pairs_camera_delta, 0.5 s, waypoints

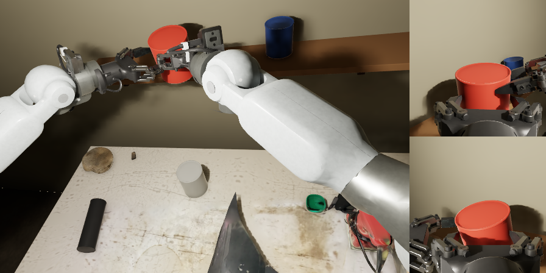R -81 -229 703, -44 -41 80, 88 -35 31, 89. L -121 -221 720, 77 -43 48, 64 59 -49, 89. Camera 894, -20 -66 -72

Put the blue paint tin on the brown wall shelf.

R: position x=+3 y=-55 z=+51 rotation rx=+0.1 ry=-0.8 rz=-0.8 | L: position x=+25 y=-53 z=+49 rotation rx=+0.3 ry=+0.7 rz=+0.7
